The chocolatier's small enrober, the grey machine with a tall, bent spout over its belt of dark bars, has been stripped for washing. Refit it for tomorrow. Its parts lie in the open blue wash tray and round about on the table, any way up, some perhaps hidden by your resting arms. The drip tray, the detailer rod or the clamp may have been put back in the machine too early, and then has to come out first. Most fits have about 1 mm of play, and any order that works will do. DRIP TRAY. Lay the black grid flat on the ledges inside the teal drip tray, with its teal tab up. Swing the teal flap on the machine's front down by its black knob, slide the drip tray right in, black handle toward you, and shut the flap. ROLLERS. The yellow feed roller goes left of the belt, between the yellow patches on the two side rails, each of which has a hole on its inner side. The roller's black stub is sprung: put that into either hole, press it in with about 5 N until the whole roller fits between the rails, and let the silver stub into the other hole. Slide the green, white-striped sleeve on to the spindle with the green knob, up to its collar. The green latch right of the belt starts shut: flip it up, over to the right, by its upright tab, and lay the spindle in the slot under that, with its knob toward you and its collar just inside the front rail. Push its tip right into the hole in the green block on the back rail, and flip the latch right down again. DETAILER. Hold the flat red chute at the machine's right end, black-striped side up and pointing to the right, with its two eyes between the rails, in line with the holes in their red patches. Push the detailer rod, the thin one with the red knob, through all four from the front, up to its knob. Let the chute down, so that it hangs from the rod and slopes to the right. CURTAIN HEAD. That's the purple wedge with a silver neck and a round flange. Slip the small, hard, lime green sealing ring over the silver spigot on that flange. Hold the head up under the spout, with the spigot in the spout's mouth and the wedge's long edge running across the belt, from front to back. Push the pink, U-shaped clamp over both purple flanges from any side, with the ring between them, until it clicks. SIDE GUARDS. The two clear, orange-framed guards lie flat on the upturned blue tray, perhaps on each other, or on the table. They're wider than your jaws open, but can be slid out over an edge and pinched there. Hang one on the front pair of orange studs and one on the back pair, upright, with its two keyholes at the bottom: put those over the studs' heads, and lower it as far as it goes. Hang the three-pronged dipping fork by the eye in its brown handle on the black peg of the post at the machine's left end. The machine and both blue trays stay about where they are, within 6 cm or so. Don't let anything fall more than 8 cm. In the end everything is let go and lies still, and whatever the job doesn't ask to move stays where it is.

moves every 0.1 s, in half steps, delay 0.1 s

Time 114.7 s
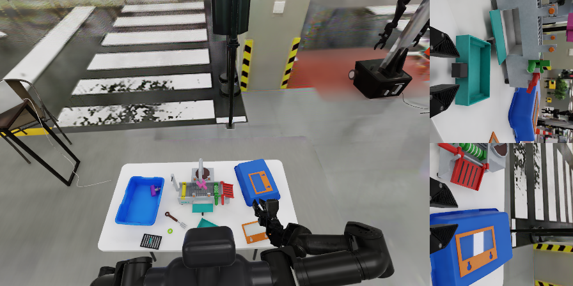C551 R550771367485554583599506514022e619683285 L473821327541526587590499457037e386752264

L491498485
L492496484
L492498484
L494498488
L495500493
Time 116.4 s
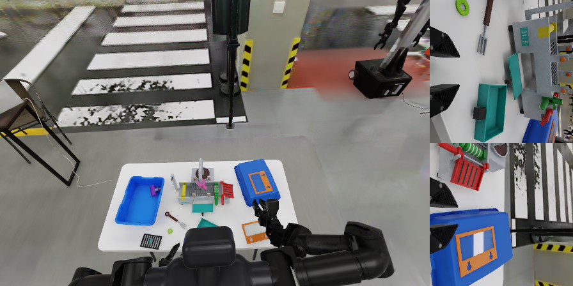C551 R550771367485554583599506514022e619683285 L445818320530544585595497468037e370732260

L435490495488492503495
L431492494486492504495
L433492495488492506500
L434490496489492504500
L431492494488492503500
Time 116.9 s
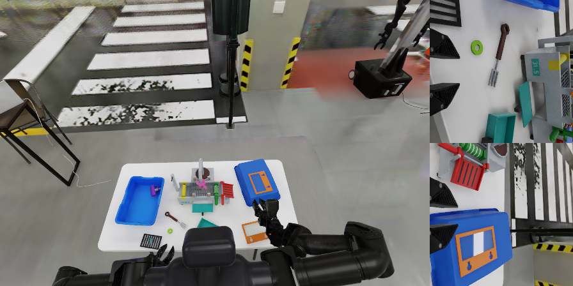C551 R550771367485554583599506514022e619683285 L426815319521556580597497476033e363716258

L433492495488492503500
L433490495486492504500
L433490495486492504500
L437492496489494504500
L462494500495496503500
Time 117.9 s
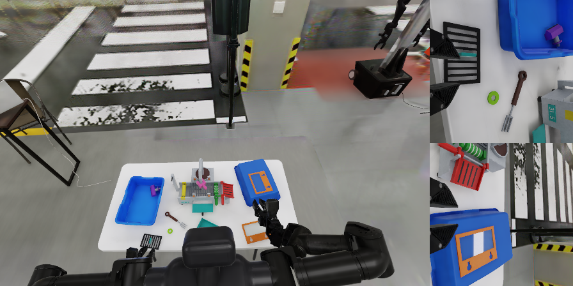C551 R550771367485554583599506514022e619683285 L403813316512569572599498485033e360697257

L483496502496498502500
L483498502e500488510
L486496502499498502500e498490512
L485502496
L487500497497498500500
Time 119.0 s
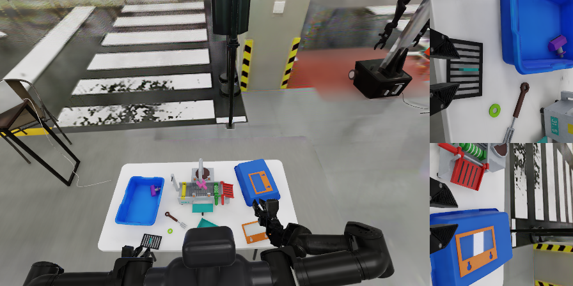C551 R550771367485554583599506514022e619683285 L398814317510571569599499487033e360695258

L503524535
L500520528
L501522524
L503518525
L502516520
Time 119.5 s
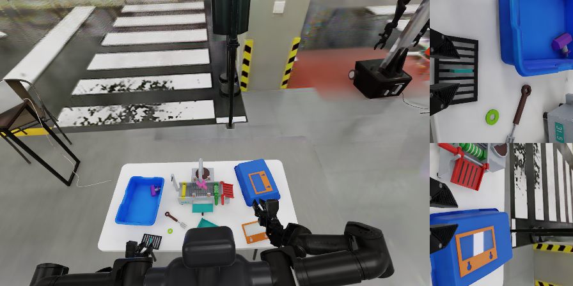C551 R550771367485554583599506514022e619683285 L399820324510571570599499487033e360701259

L500508513
L503506510
L501508511
L502510514
L500510513
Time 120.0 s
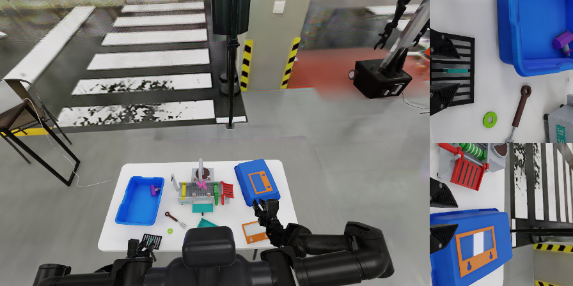C551 R550771367485554583599506514022e619683285 L399822326510571570599499487033e360704259

L502510514
L500508510
L501502506
hold
L500500503499500502468
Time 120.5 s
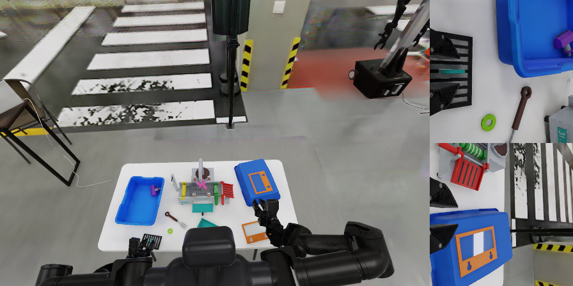C551 R550771367485554583599506514022e619683285 L399824328510571570599499487033e361706259

L500500503499500502468
L500498503500500500477
L498502499500500500495
hold
hold
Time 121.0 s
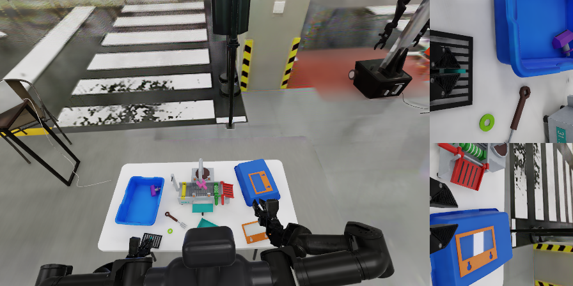C551 R550771367485554583599506514022e619683285 L399823329510571570599499487006e361704260

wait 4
L504472498
L508442499
L529436508500502500496
L552448515498506499496
L569464519498508496495
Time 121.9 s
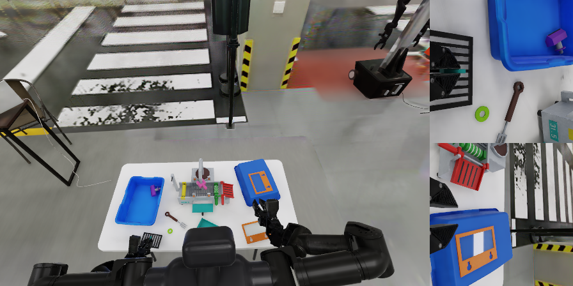C551 R550771367485554583599506514022e619683285 L407814328511573567599499484006e360699260

L569476522498506499495
L572484522497506498495
L577484522498508496495
L574484523500508497495
L578484521498508496495
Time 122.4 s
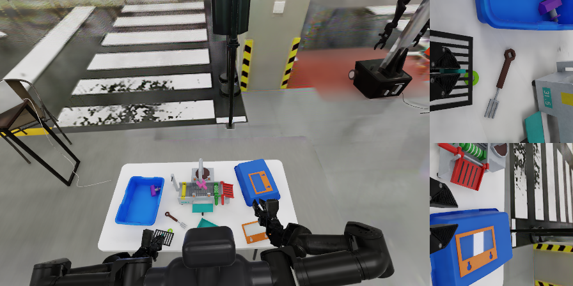C551 R550771367485554583599506514022e619683285 L422812331515576564598498479006e360703261

L549486516
L548486517501504496495
L559490516498504499495
L579484522500506497495
L549486518
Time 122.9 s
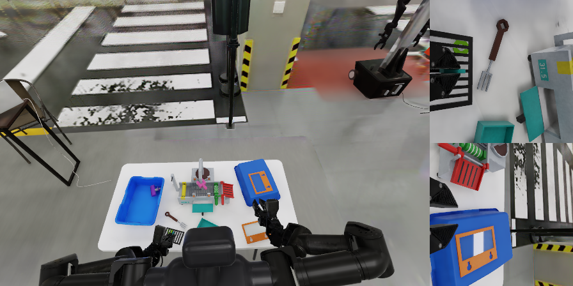C551 R550771367485554583599506514022e619683285 L437810333519578560597496475006e362712264

L548486517500506497495
L560490514496506499495
L578482521498508496495
L548484517501504496495
L545486518500504497495e517540508
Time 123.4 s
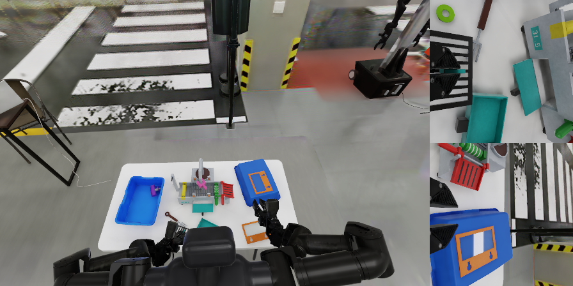C551 R550771367485554583599506514022e619683285 L451809336523579557595494470006e366723269

L560490517498506499495e528558517
L576486520498506496495
L546490513
L545486518500504497495
L559490516498506499495
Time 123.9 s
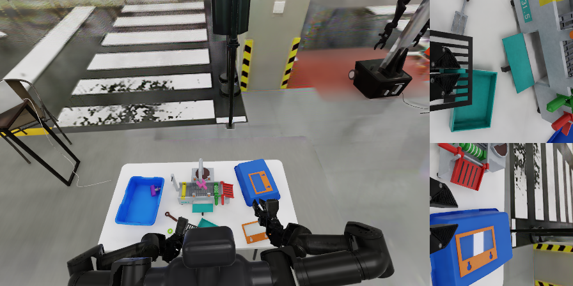C551 R550771367485554583599506514022e619683285 L464808337526581553594493465006e372734274

L569484522498506496495
L544490515
L534492515501502498495
L534494509498504499495
L535492510
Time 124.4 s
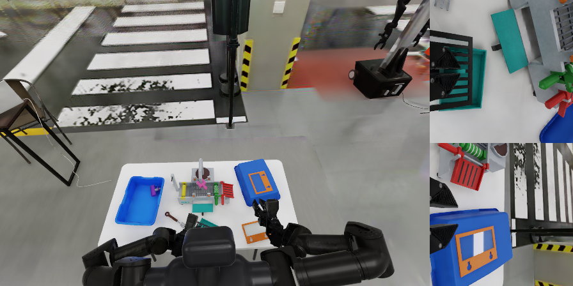C551 R550771367485554583599506514022e619683285 L476806340529582550592490461006e379742281

L527492511
L522494507500502500495
L519496505
L515494507e513514503
L515496504500502497495
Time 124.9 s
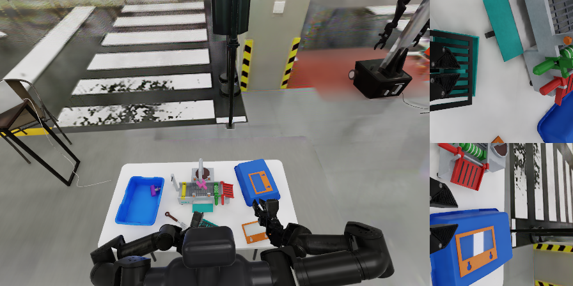C551 R550771367485554583599506514022e619683285 L482806341530582549591491460006e384746285

L515496507
L512496507
L508494506
L502496504
L500498503
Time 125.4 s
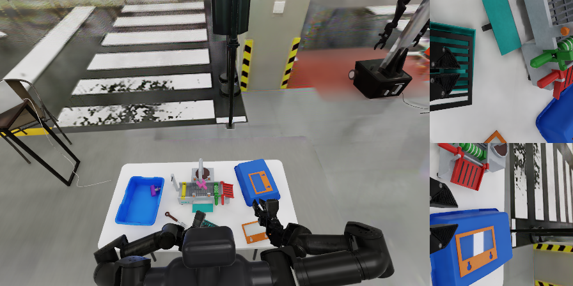C551 R550771367485554583599506514022e619683285 L484805342531582548591490459006e386748285

L500498503
L500498503
L500498503
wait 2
L499504504
L497508508
L495512506
L495512506
L493514505
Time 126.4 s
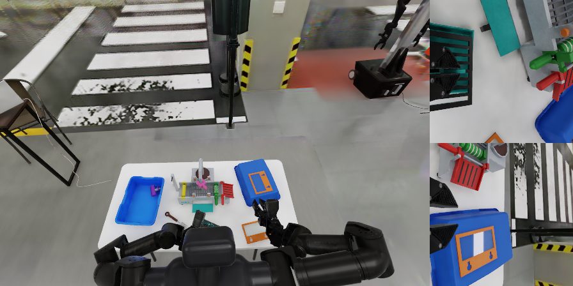C551 R550771367485554583599506514022e619683285 L484807343531581549591489459006e386748285

L495514503
L495516503
L495516503
L495514503
L495514503
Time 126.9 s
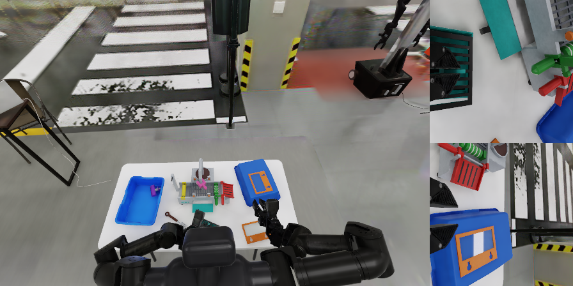C551 R550771367485554583599506514022e619683285 L483810345531581549591490459006e386748285

L496516502
L494516501
L496516499
L498516499
L498518496
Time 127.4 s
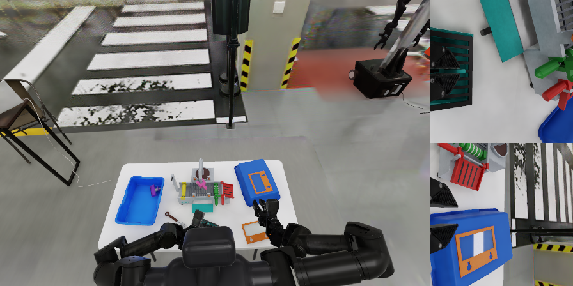C551 R550771367485554583599506514022e619683285 L482813346531581549591490460006e386748285

L496514499500502503495
L492512501
L497512500504502511495
L501514498508502516495
L509508495504504511495
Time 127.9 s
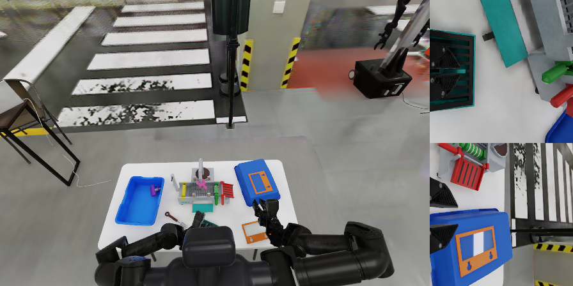C551 R550771367485554583599506514022e619683285 L481816346526582552591498459006e387749284

L504508498509502502495
L503510502515502494495
L499516492516502492495
L496518486515500494495
L495518483513500493495
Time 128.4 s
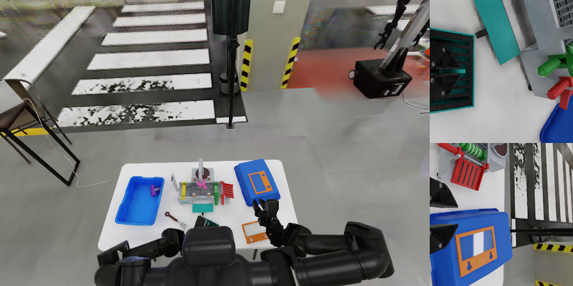C551 R550771367485554583599506514022e619683285 L482818347529573562590500457006e387750281

L497514488505500497495
L496510489
hold
hold
hold
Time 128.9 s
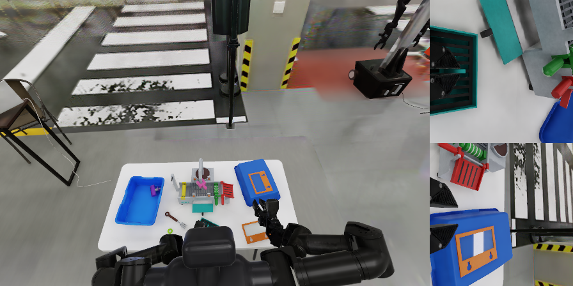C551 R550771367485554583599506514022e619683285 L482820346530571564591500458006e386750278

L500500497500500500514
L500500497500500500514
L500500500500500500511
L500502500500500500505
hold
hold
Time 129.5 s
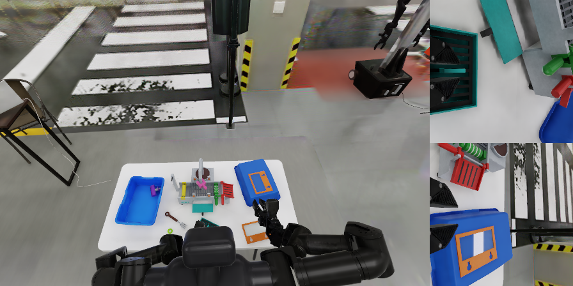C551 R550771367485554583599506514022e619683285 L482819345530571564591500458018e384749276

hold
L493484487
L487470472
L481454457
L479446450
L488466467
L496492489
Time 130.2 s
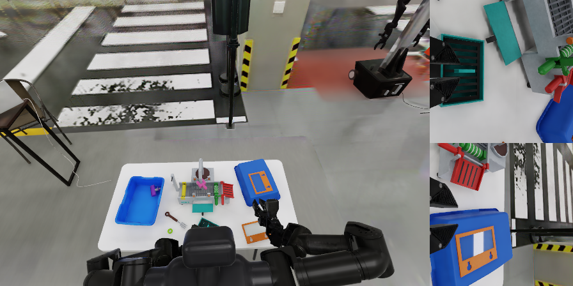C551 R550771367485554583599506514022e619683285 L478810337530571564590500457018e380745274

hold
hold
L487510477511500496518
L480518461520500491518
L478532441513500493514
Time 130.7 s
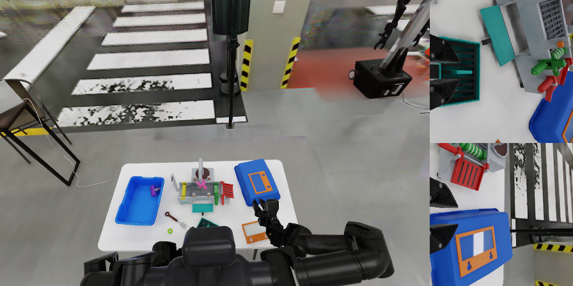C551 R550771367485554583599506514022e619683285 L476811333533562571591500458033e377743269

L486522463505500497505
L488516473505500497512
L488510480509500495511
L487518472507500498508
L489512479507500498500
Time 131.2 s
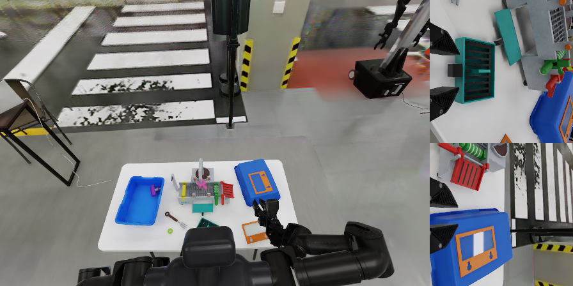C551 R550771367485554583599506514022e619683285 L473814328535556575591500458045e375741262

L494510482505500497500
L492510484504500498500
L494508485504500498500
L494508485505500497500
L494508488
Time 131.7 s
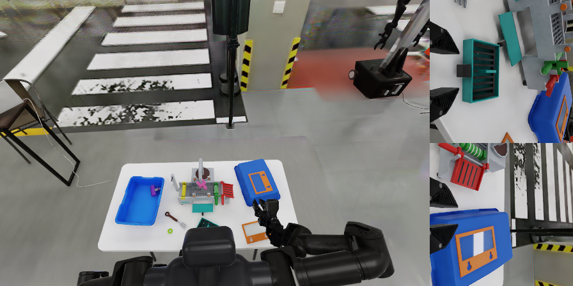C551 R550771367485554583599506514022e619683285 L471815324537550578591499458045e375741259

L496508492
hold
hold
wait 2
L511512519
L518522535
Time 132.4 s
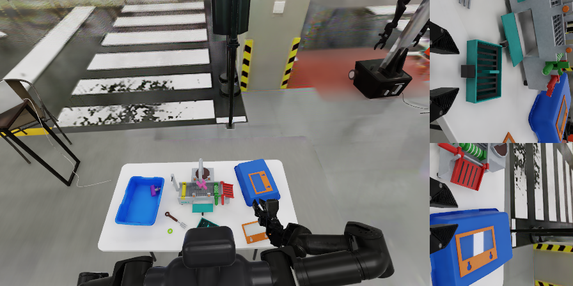C551 R550771367485554583599506514022e619683285 L472817324537551578591499458045e376742259

L514516537
L511514531
L510514529
L509512527
L507510523499500502500
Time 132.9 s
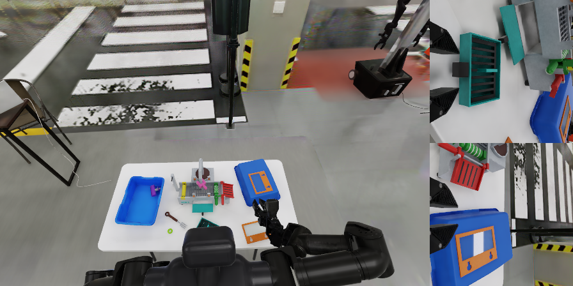C551 R550771367485554583599506514022e619683285 L475821331537551578591499458045e380747261

L506508518
L506504518
L504508514
L504508514
L505506517
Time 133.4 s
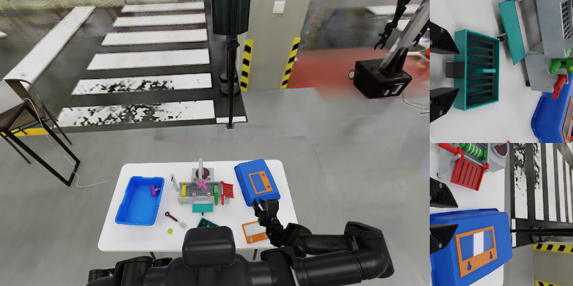C551 R550771367485554583599506514022e619683285 L477824334537551577591499458045e382749263

L503504512
L499500507
hold
L500500503500500500460
L500500503500500500460
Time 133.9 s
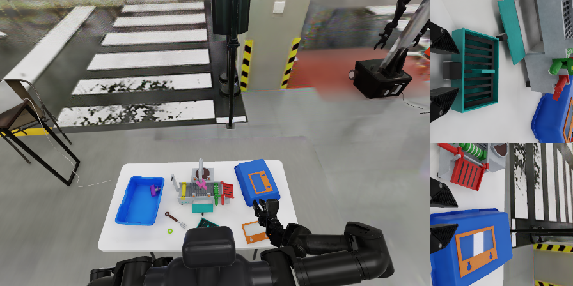C551 R550771367485554583599506514022e619683285 L477824335537551577591499457037e382749263

L500498503500500500464
L500500503500500500478
L499500502500500500478
L500500500501500498478
hold
hold
